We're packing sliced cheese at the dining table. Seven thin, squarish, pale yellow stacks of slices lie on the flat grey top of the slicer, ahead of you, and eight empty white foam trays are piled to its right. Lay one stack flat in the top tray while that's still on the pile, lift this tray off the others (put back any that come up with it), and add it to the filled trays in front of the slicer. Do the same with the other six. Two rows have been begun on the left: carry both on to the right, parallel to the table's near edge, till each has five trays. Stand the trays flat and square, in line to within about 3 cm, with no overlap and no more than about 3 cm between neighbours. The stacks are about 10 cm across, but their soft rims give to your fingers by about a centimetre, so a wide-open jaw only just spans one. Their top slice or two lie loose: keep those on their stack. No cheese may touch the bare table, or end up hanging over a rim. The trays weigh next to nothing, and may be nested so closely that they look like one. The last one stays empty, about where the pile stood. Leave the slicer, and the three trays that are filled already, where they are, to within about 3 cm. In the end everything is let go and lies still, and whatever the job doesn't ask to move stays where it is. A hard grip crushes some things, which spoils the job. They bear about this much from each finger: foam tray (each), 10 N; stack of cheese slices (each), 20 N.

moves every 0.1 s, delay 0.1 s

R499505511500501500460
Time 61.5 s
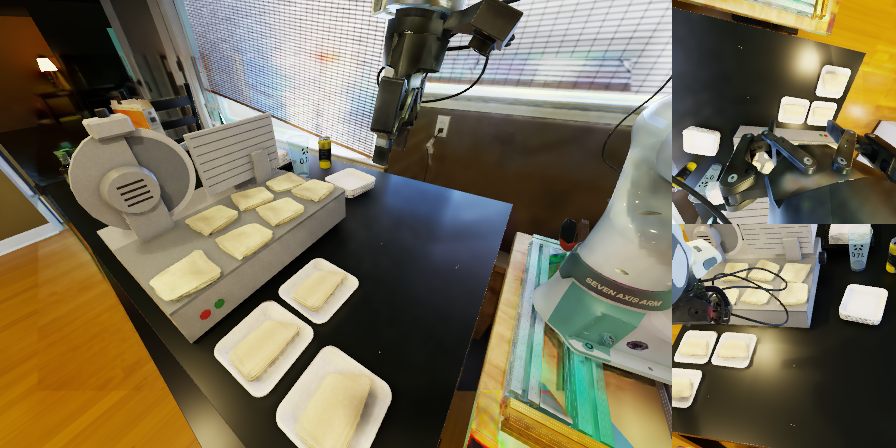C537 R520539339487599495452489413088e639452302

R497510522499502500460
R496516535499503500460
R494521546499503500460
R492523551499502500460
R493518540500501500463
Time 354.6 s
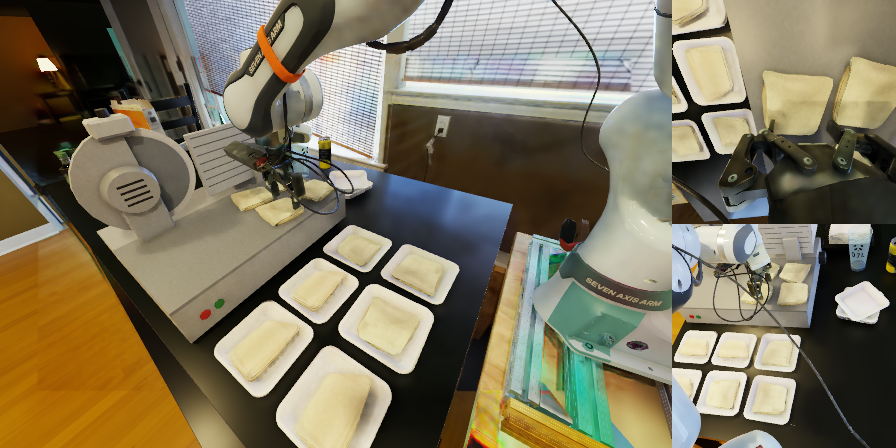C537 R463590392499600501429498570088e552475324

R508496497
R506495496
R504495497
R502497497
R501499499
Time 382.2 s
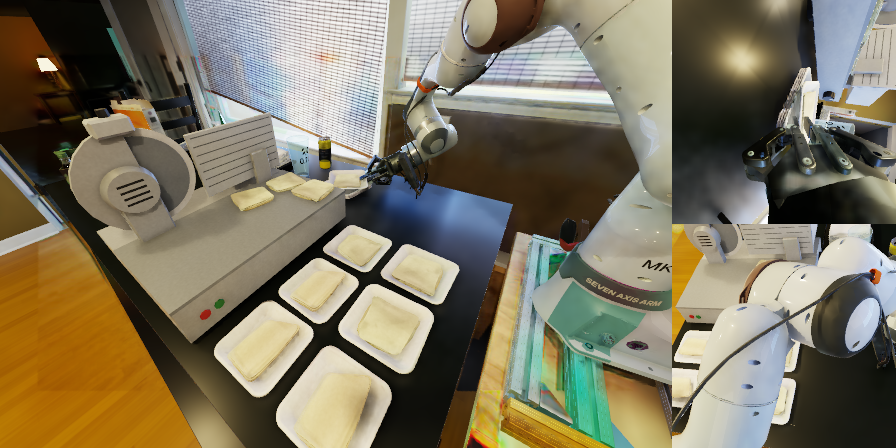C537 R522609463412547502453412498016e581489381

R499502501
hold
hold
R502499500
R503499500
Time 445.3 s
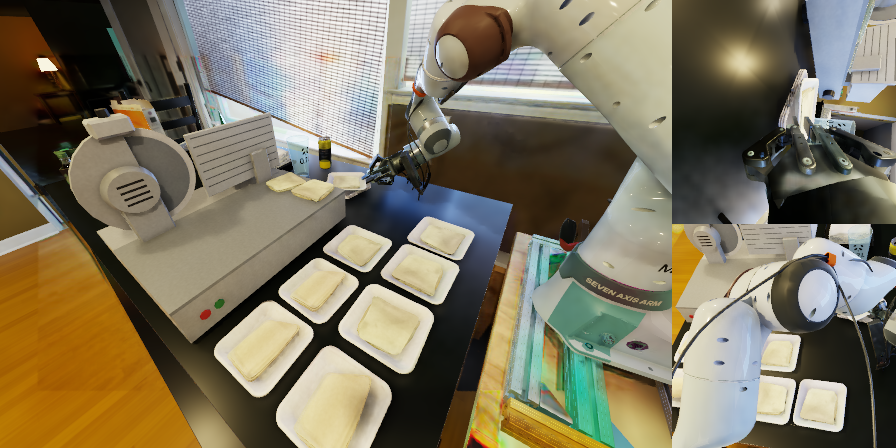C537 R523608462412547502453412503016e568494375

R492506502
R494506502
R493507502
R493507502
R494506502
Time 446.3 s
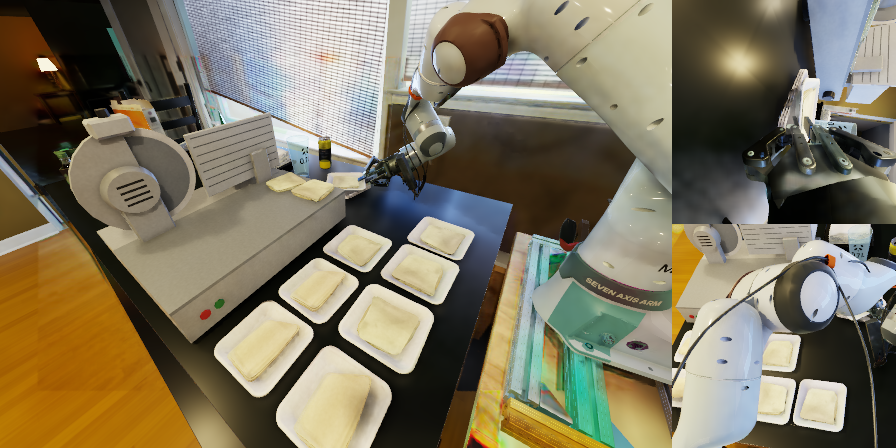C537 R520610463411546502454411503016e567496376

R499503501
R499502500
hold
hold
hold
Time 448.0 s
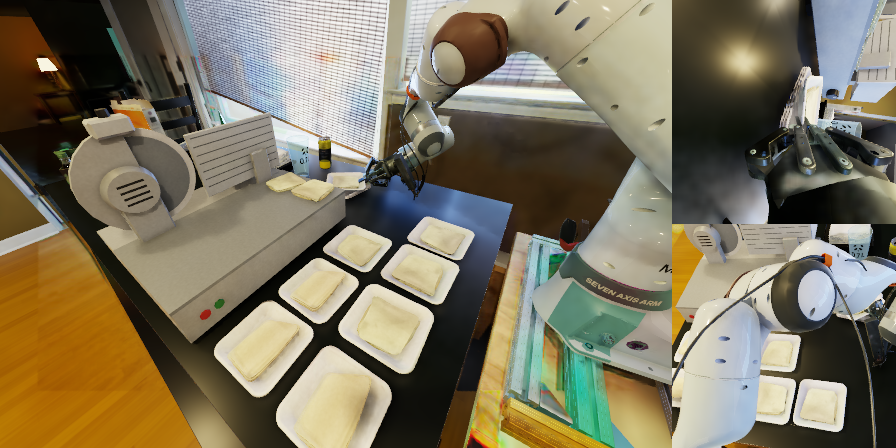C537 R520610463413548503452413504008e566496375

R498492499501499511500
R498492500501499513500
R498492500502499513500
R498492500502499512500
R497492501502499511500
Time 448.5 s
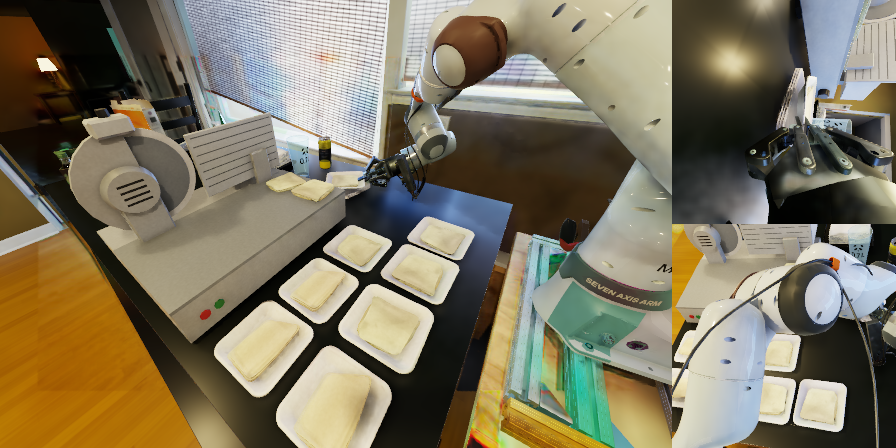C537 R519608463408539503462408505008e568497377

R498488501503499508500
R499483501503499506500
R500479501504499505500
R501474500504499504500
R501476500504499504500
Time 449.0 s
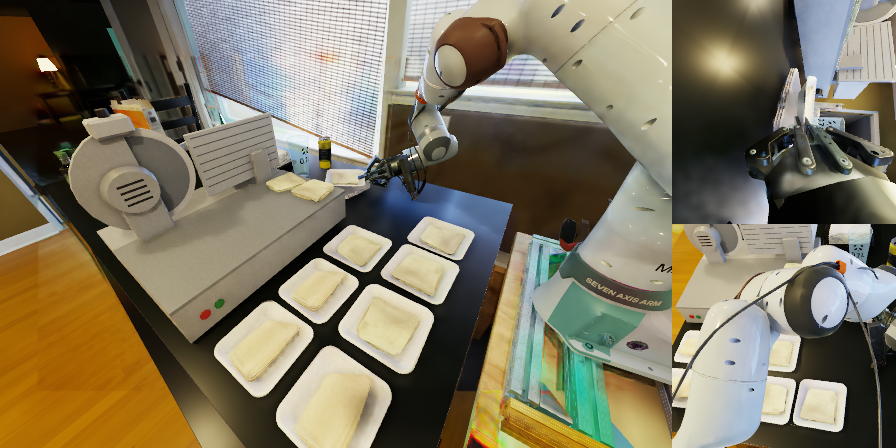C537 R519606463406534503466406505008e569497378

R501480499503499504500
R501485496502499503500
R501489494502499503500
R501490494502499503500
R501490494502499503500
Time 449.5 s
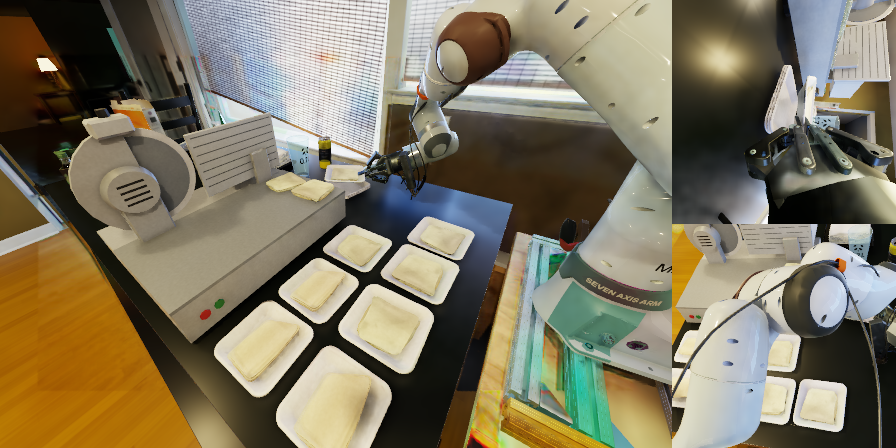C537 R519603464406534503467406504008e570496378

R501491496502499502500
R501493497
R501495498
R501498499
hold
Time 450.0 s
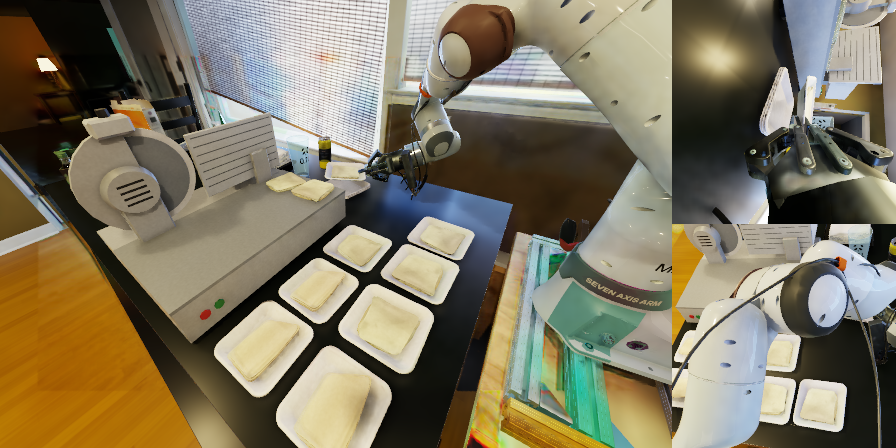C537 R520600463405531504469405502008e571494377

R500502499
R499503499
R499502500
hold
hold
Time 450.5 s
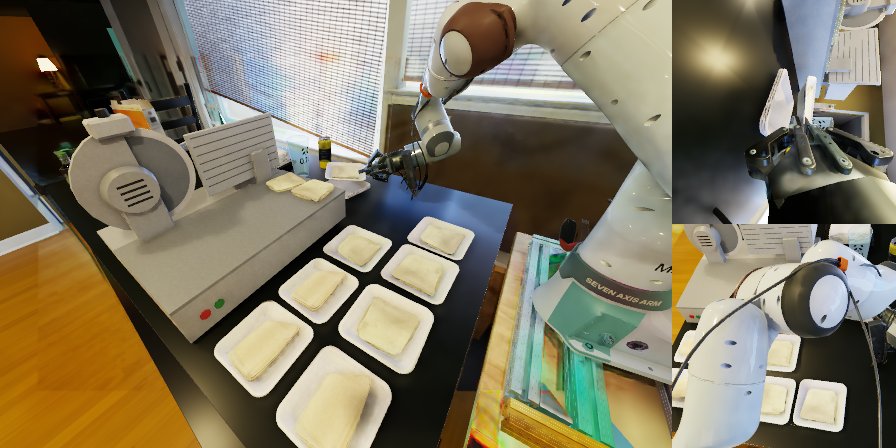C537 R520600463405531503469405502008e571494378

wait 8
R500502501
R500502500
R510502495499497500500
R521502489499494500500
R533501483500490500500
R542500480500488500500
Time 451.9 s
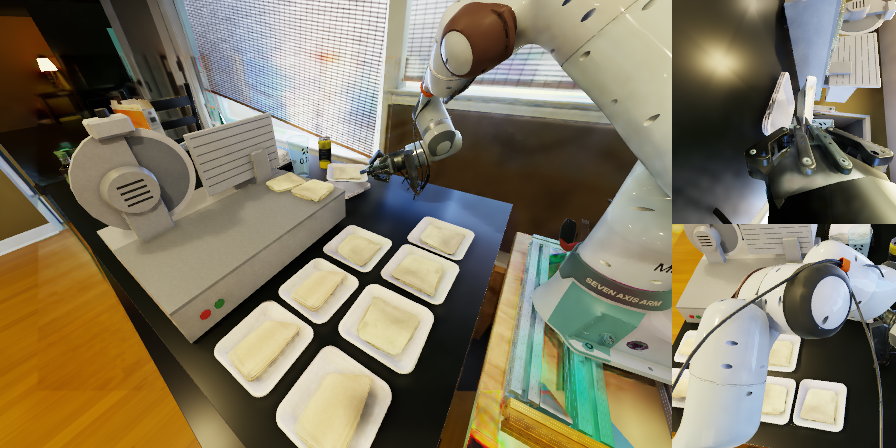C537 R522601461405532500468405501008e572494378

R542500479501487501500
R542501477501487501500
R541502475501486501500
R539503476501486500500
R539503476500486500500
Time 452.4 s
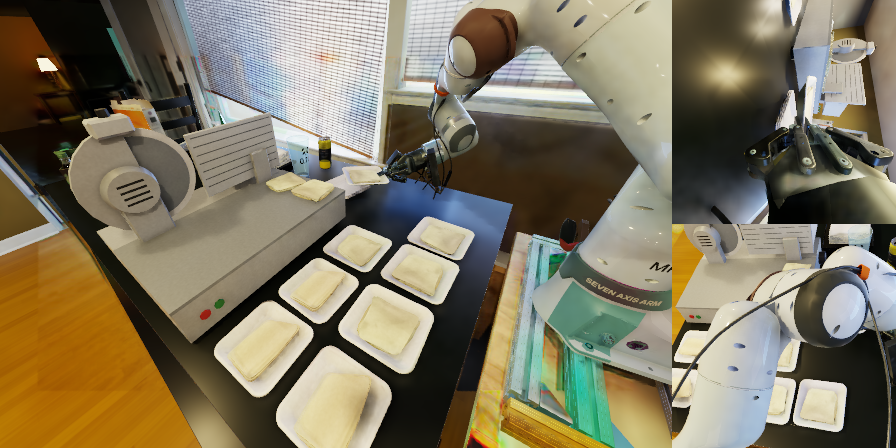C537 R540600452407533483468406495008e578494382

R540502477500485500500
R539502478501485500500
R541503479501485500500
R542503480501485500500
R540503481500485501500
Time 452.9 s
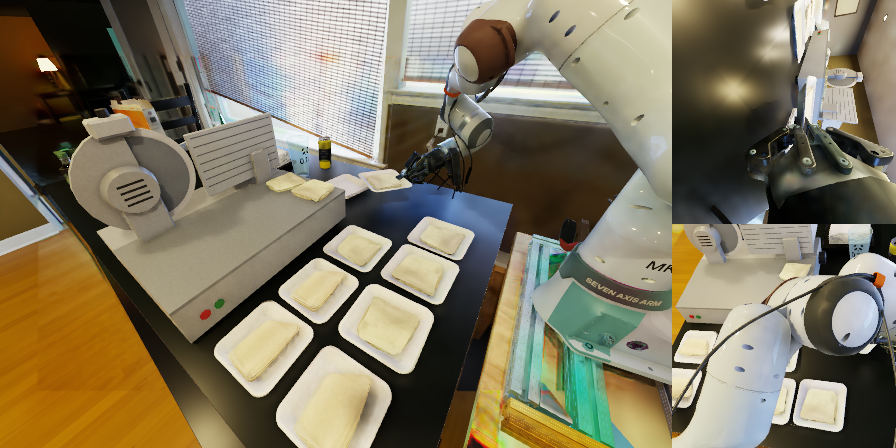C537 R556600444411534468468406490008e583497386

R542502482500485501500
R543502483501484500500
R542502485501485500500
R543502486501484500500
R544502486501484500500
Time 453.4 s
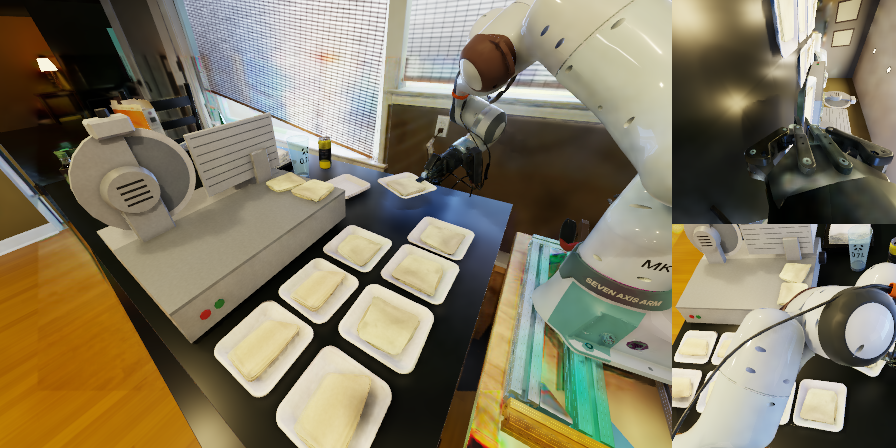C537 R572600438418535454469406483008e588500389

R543502487500484500500
R544502487500484500500
R545502487500484500500
R543502488500484500500
R542502489500484500500
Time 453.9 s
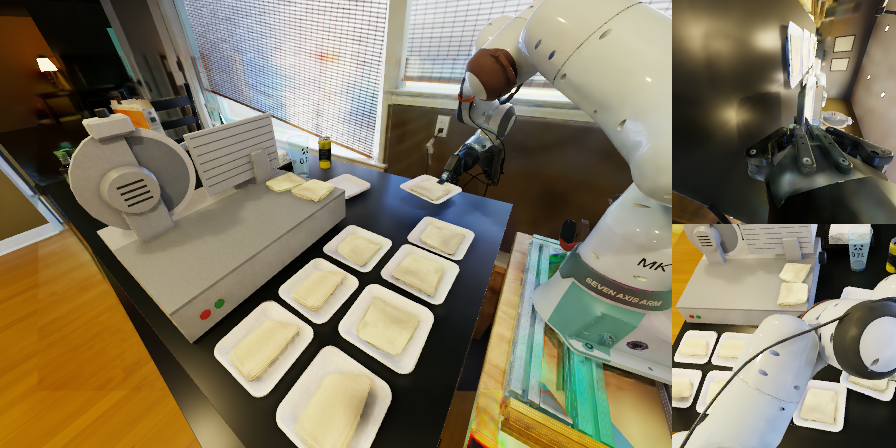C537 R589601432428537441471407477008e593505393

R538501490500485500500
R533501491500487500500
R527501492500489501500
R520500493499491501500
R516500494499492501500
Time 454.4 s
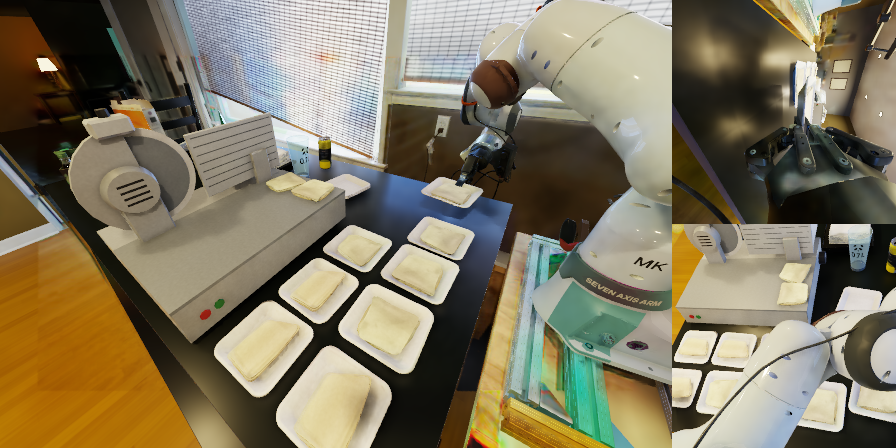C537 R602601429437539433473408472008e597508395

R513499495499493501500
R511499496499494501500
R510499496499494501500
R510498496499495501500
R510498496499495501500
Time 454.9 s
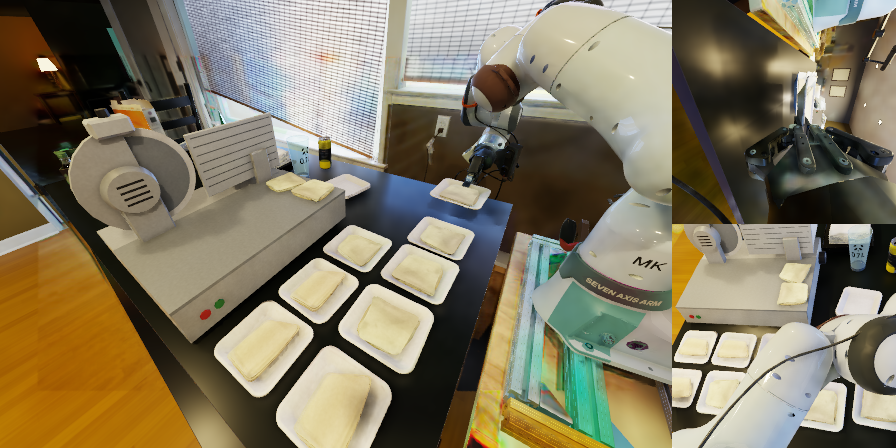C537 R606602428441539430474408470008e598510395

R509498496499495501500
R506498496499496501500
R503499497499497501500
R501499498498497501500
R500498498498498501500
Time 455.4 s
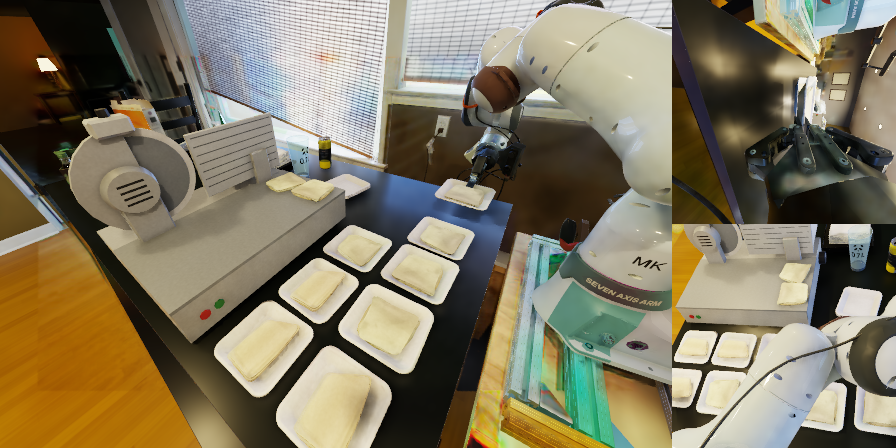C537 R609602427443540428475408469008e599511395

R500498498
R500498498
hold
hold
hold
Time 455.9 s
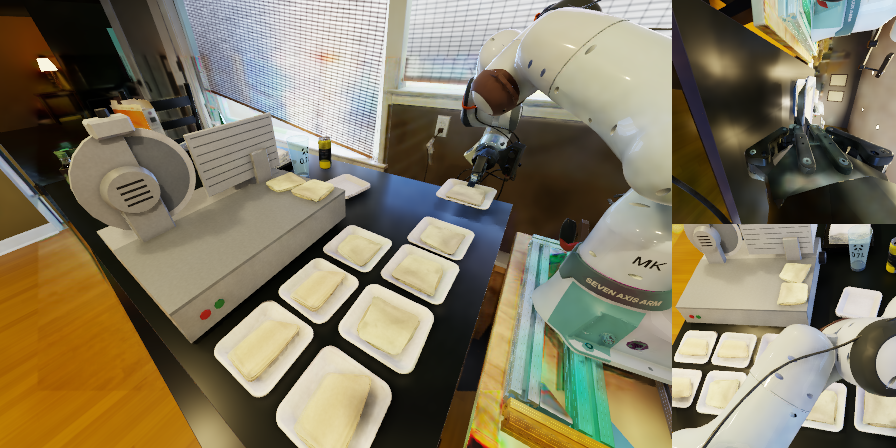C537 R609601427444538426476407471008e599512396

hold
R498500501
R498500501
R498500501
R498500501
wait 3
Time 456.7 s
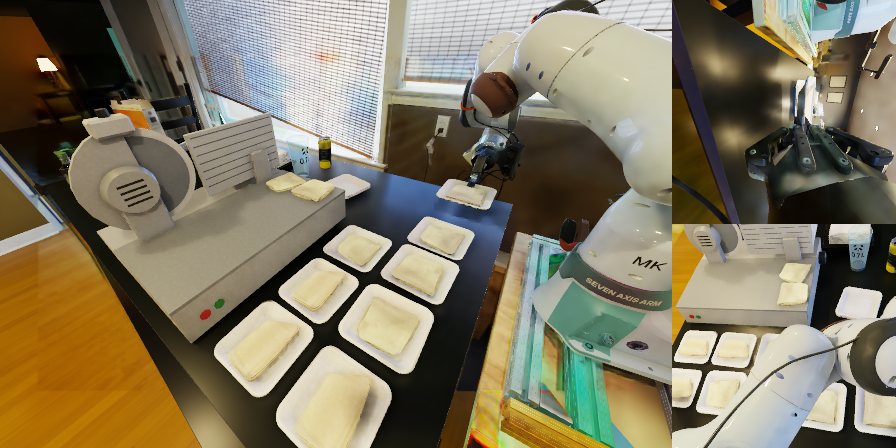C537 R609601427444538426476407470008e598512396

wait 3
R498509498503500498500
R496518497505501497500
R494525496507501495500
R494528496508500494500
R495525495507500494500
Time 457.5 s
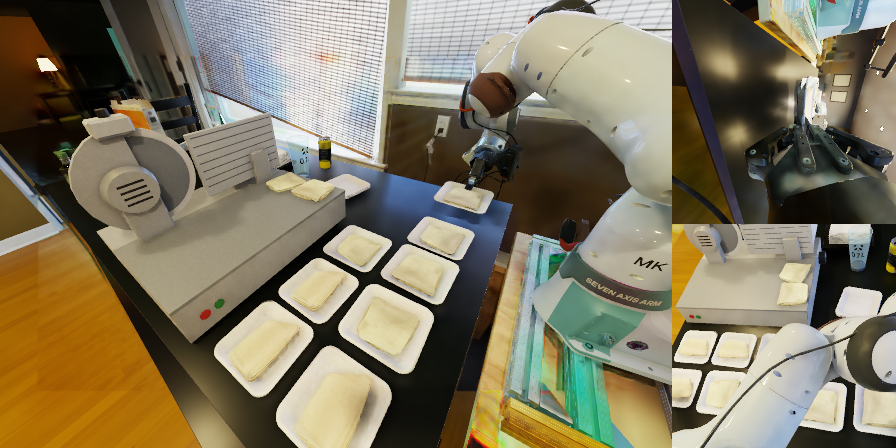C537 R608605427444541428474409468008e596512395

R497521497508500494500
R499518498509500494500
R501515499509501494500
R501511498507501496500
R500509498507501496500
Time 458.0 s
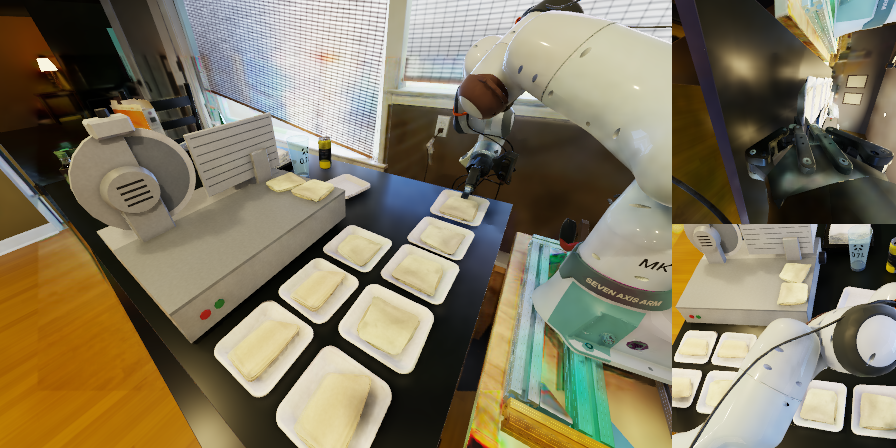C537 R607612426448551431468414461008e589512393

R499509499508501496500
R499510500509501495500
R498506500508501496500
R498503499506501498500
R498500499504501499500
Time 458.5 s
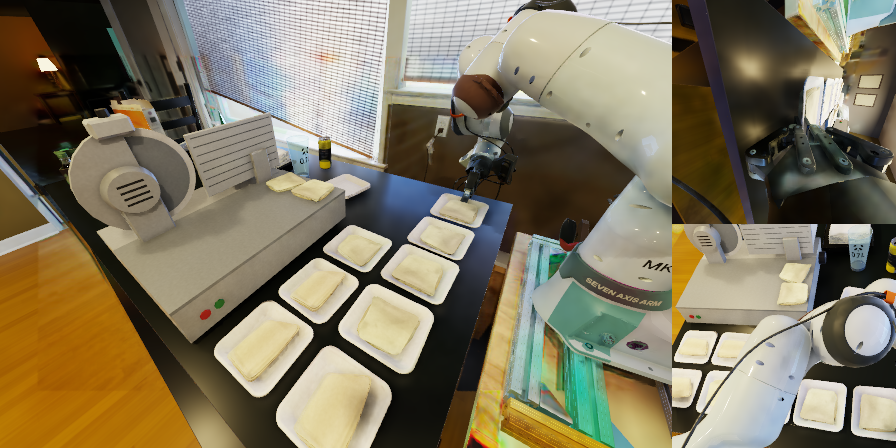C537 R607616426451557434464418456008e586511392

R498500499504501500500
R499500500503501500500
R499500500503501500500
R497499500
R497499500
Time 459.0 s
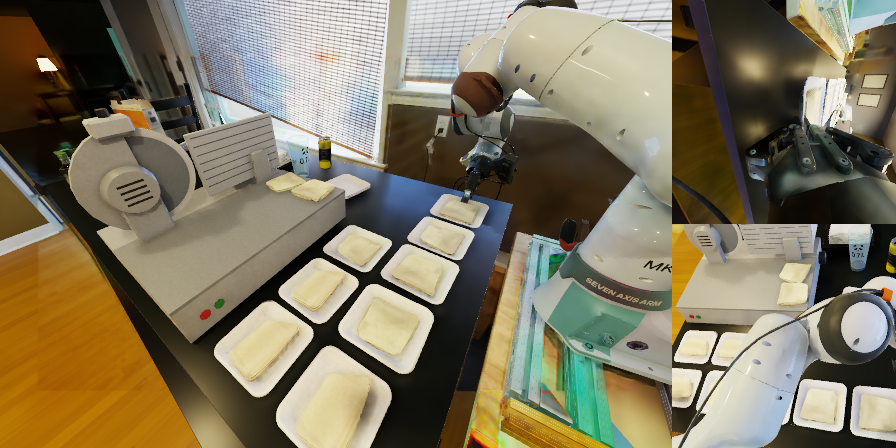C537 R608616426451559436463419454008e585509391

R497499500
R498499499
hold
R502501499
R502501499
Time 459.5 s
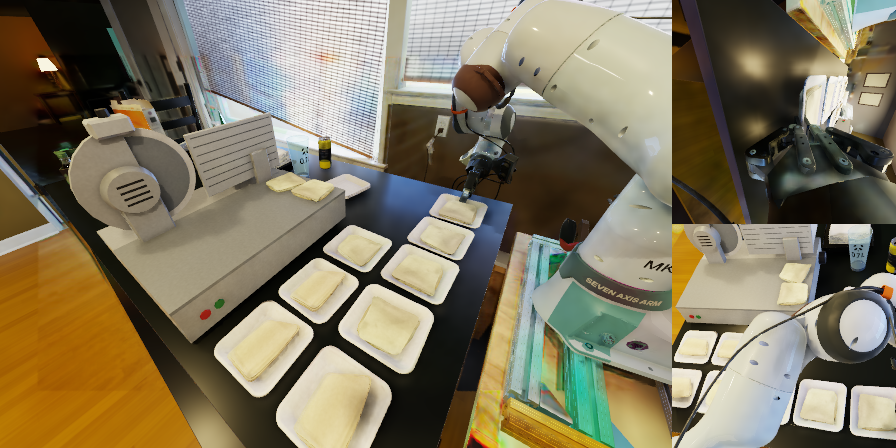C537 R606615426450559437463419453008e585507391

R503501499
R503500499
R503500500
R502500500
hold
hold
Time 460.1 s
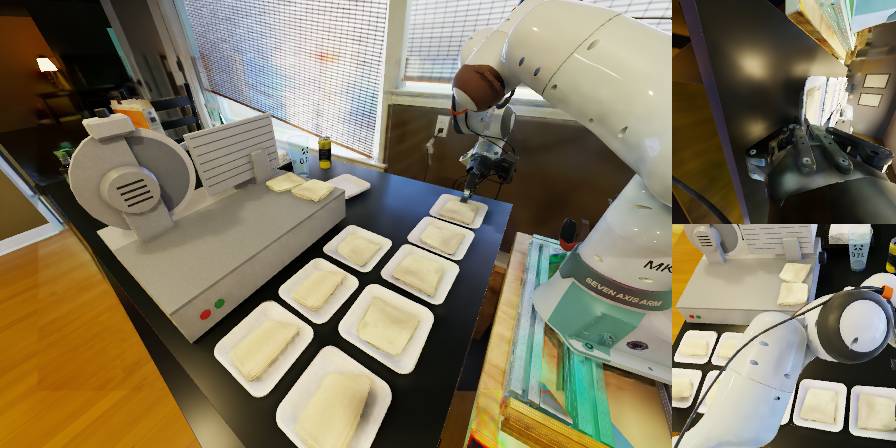C537 R607615426451559436463419454008e585507391

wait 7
R501498502500500500509
R501496502500500500509
R505490508500500500506
R509485513
R513474518
R514465519500502499500
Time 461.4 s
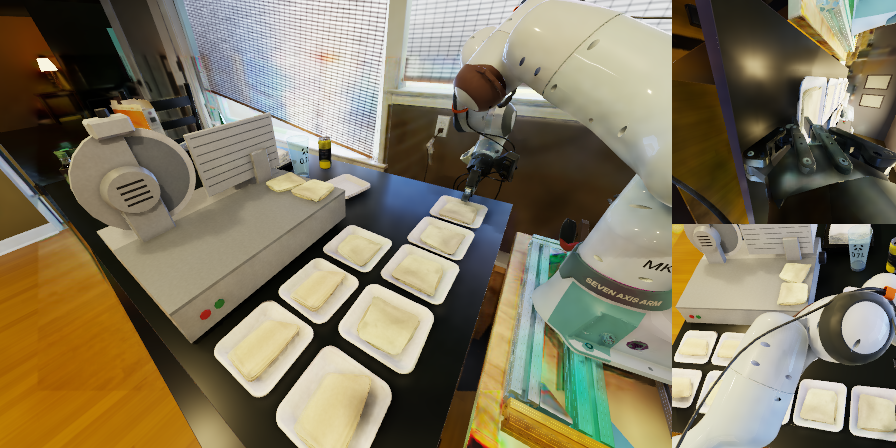C537 R609614429452560437463420452017e586506391

R495461523502503498500
R476459526504505496500
R458469525504505496496
R447479522504504496500
R444491521505504496500
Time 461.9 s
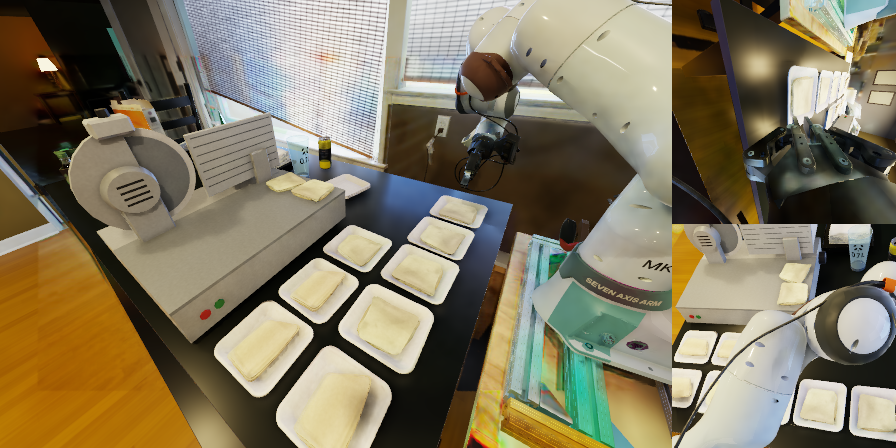C537 R605602438453565441458424450012e586502389

R458499515504504496500
R460503515504505496500
R460502517505505497500
R456501520506506497500
R463499516505505498500
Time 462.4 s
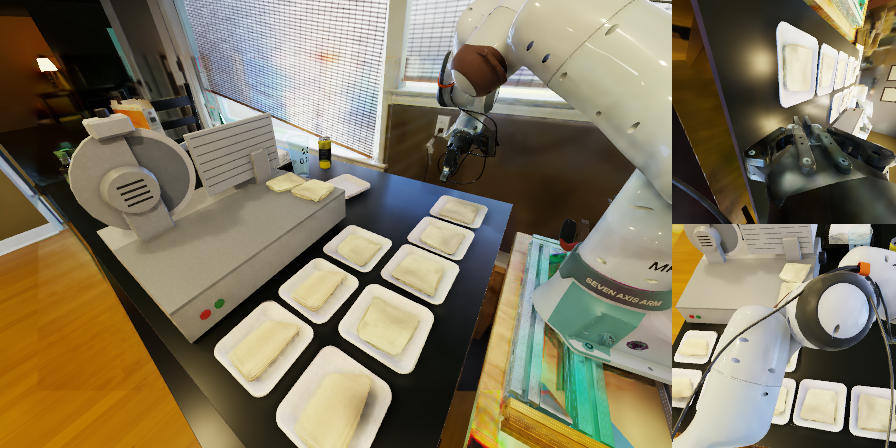C537 R590602444455570445453429448012e580500386

R460498517504505498500
R458498519504505497500
R453499522505506497500
R461500518504505498500
R458500517504504498500
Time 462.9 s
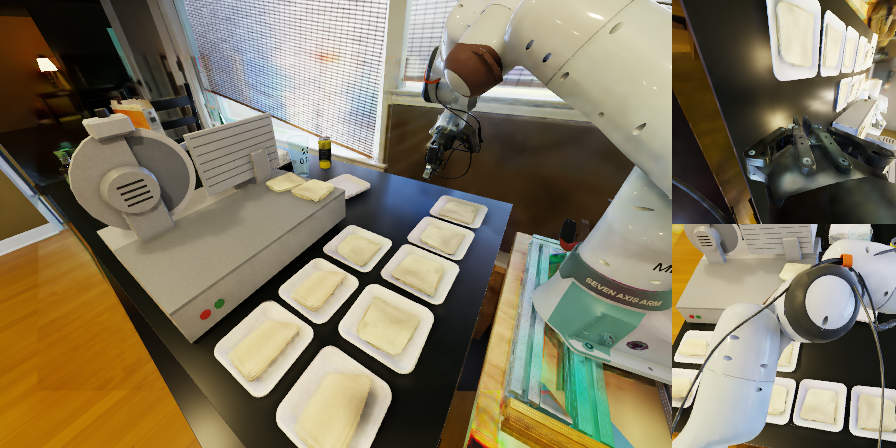C537 R577602451457575450448434446012e575499383

R457501518505504498500
R452501521505505497500
R460501516504504498500
R459502517504504498500
R457503518504505498500
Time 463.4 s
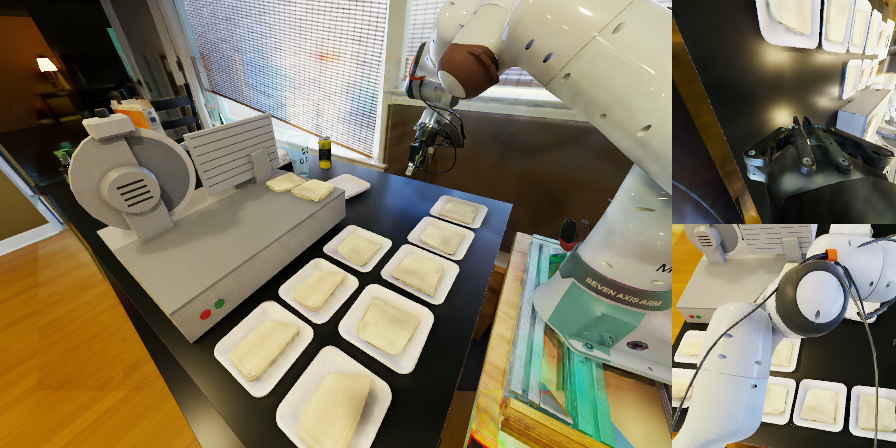C537 R564601457459579455444439444012e571499380

R453504521504505497500
R462504517503504498500
R460506517504503497500
R459508519504504496500
R454510521504504496500
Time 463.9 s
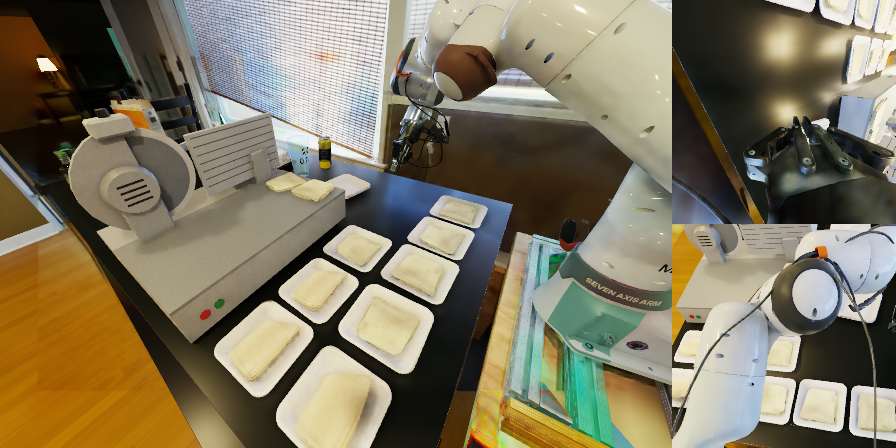C537 R550599463460583461439444444012e569500379

R462510517503503497500
R460512517503502496500
R460513519504503496500
R457513520504503496500
R466513515503502497500
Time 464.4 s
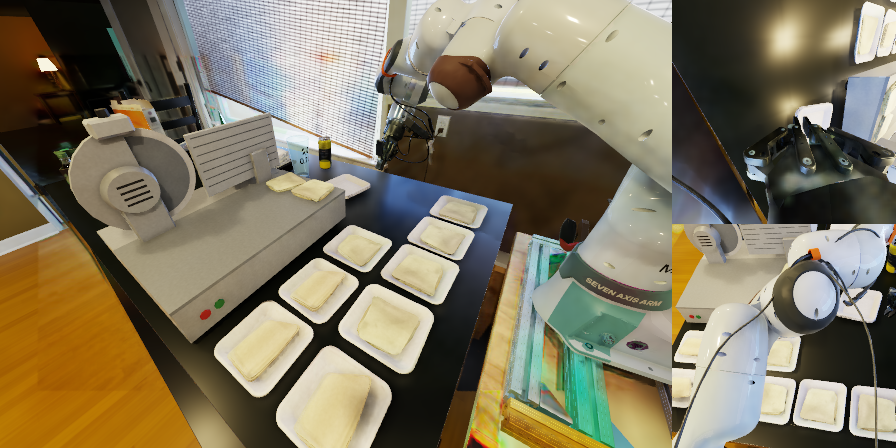C537 R538600469462586466435449443012e567504379

R469516512
R473518511
R475519511501501499500
R479518510
R482518509
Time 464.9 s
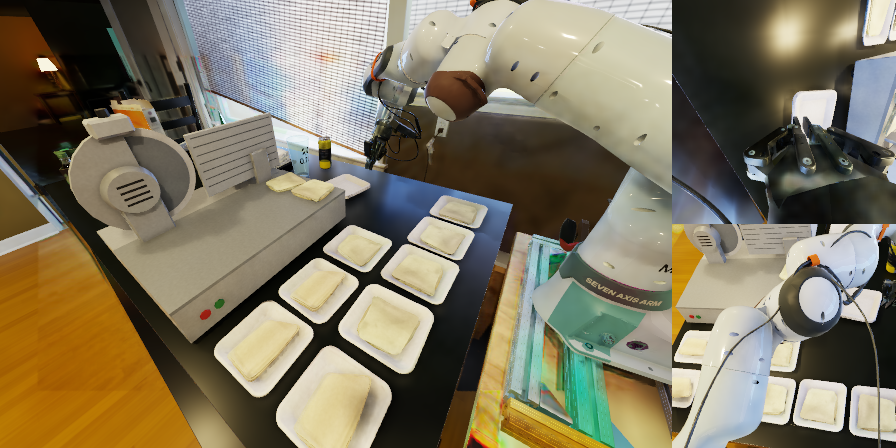C537 R529602474465588469433453443012e567509381

R483517507
R484517506
R485517506
R485517505
R484517504
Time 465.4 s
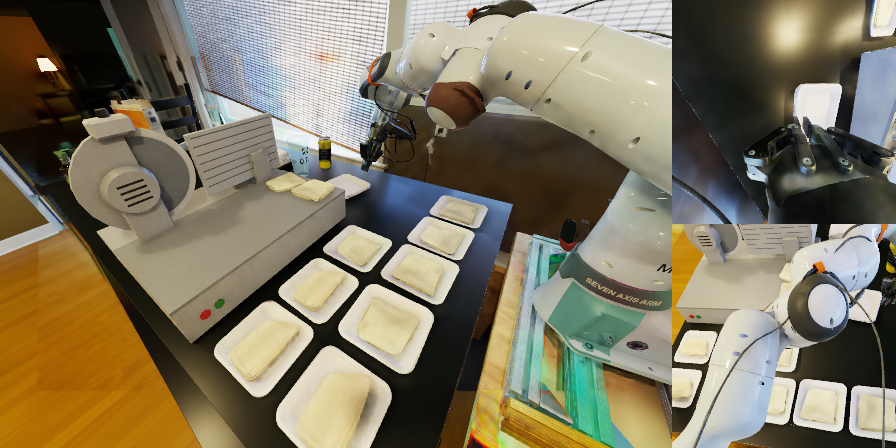C537 R526604476465588469433453443012e568513383

R485516503
R487514502
R489512500
R491511499
R491510499
